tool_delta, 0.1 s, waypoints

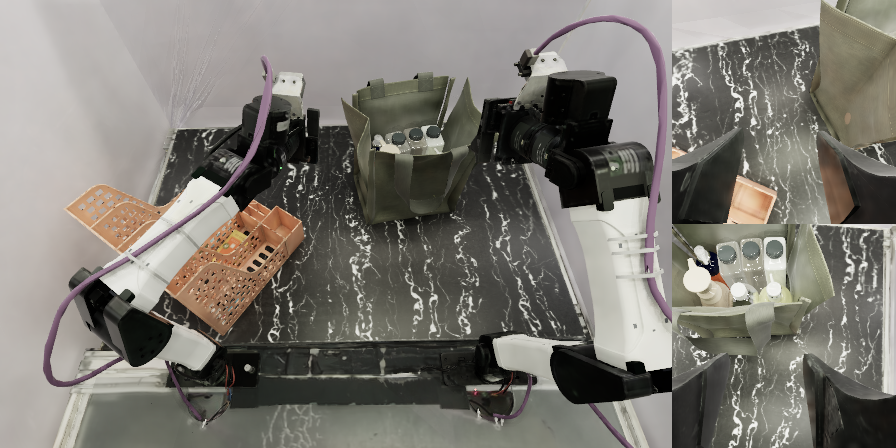R 269 468 448, -9 49 86, 99 1 10, 59. L -86 529 523, 22 37 90, 97 -3 -22, 57. Camera 846, -2 86 51, 100 2 0

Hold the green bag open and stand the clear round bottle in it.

R504501500500502499501 L530499491498514497501
